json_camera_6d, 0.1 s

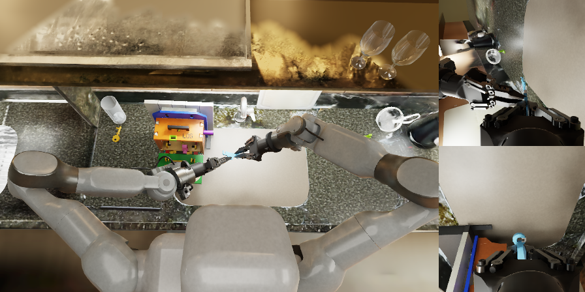R 63 34 1116, -66 25 71, -3 93 -36, 13. L 37 46 1107, 81 -27 53, -44 33 84, 6. Camera 1217, 1 -33 -94
{"right": {"position": [0.063, 0.034, 1.116], "rotation": [0.754, 0.255, 0.606, -0.027, 0.933, -0.359], "gripper": 0.013}, "left": {"position": [0.037, 0.046, 1.107], "rotation": [0.395, 0.907, -0.149, -0.438, 0.328, 0.837], "gripper": 0.006}}

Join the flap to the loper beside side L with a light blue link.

{"right": {"position": [0.063, 0.034, 1.116], "rotation": [0.754, 0.254, 0.606, -0.026, 0.933, -0.359], "gripper": 0.028}, "left": {"position": [0.037, 0.046, 1.107], "rotation": [0.394, 0.907, -0.149, -0.438, 0.328, 0.837], "gripper": 0.000}}
